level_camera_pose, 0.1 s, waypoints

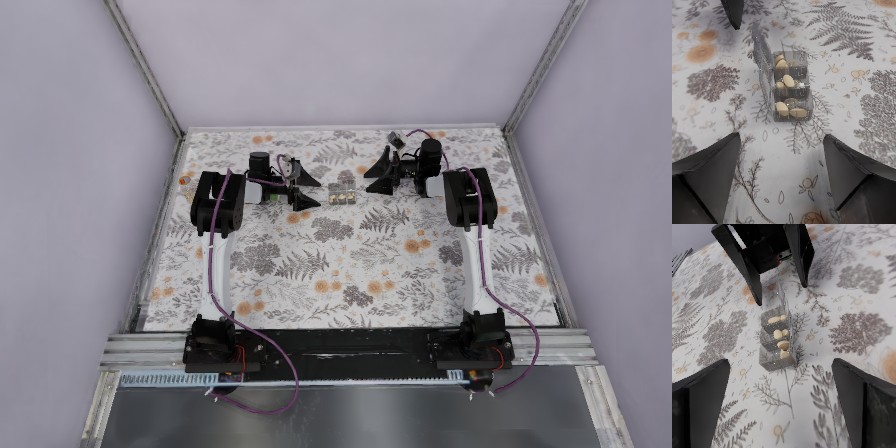R 93 903 681, -100 1 -2, -2 41 91, 86. L -65 936 659, 99 10 3, 3 3 -100, 70. Camera 966, -1 86 51, 100 1 0
R523726420400501498498541591086 L484734415599510503503503400070

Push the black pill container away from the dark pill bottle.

R523726420400501498498541591087 L488736413599511505505501400070
